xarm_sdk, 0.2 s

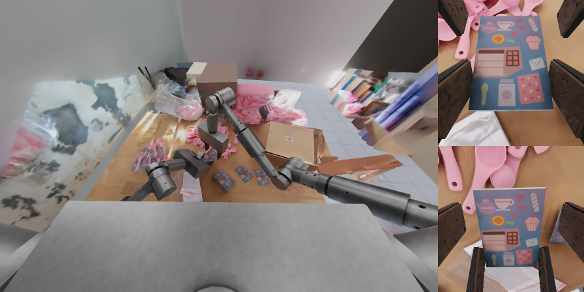R 454 28 94, 0 1 -100, -66 -75 -1, 78. L 416 62 79, 54 -46 -71, -64 -77 0, 60. Base. Head 0 52. Camera 83 0 637, 61 0 -79, 1 -100 1
right.set_servo_cartesian([453.9, 28.0, 94.0, -179.5, 0.5, -41.1])
right.set_gripper_position(847)
left.set_servo_cartesian([416.1, 62.3, 79.1, 179.6, -45.1, -39.7])
left.set_gripper_position(651)
base.move(0.0, 0.0, 0.0)
head.move(0.0, 51.5)

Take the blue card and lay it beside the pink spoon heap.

right.set_servo_cartesian([474.6, -3.4, 102.7, -179.3, 0.5, -50.1])
right.set_gripper_position(826)
left.set_servo_cartesian([421.4, 75.9, 78.2, 178.8, -44.7, -37.2])
left.set_gripper_position(623)
base.move(0.0, 0.0, 0.1)
